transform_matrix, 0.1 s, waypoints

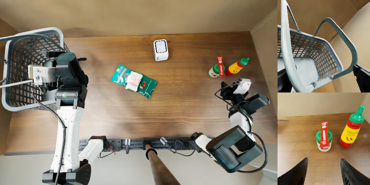R 310 -461 151, 90 -7 -44, -8 -100 -1, 61. L 316 405 400, 44 88 -18, 75 -25 61, 99. Camera 43 34 905, 29 1 -96, -2 -100 -2
right matrix: 0.434 -0.082 0.897 0.310 -0.049 -0.997 -0.067 -0.461 0.900 -0.015 -0.436 0.151; gripper: 0.061
left matrix: -0.493 0.752 0.438 0.316 0.402 -0.249 0.881 0.405 0.772 0.610 -0.180 0.400; gripper: 0.099

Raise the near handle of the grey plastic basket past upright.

right matrix: 0.435 -0.082 0.897 0.310 -0.048 -0.997 -0.068 -0.460 0.899 -0.014 -0.437 0.151; gripper: 0.060
left matrix: -0.222 0.877 0.425 0.364 0.283 -0.360 0.889 0.412 0.933 0.318 -0.168 0.415; gripper: 0.100
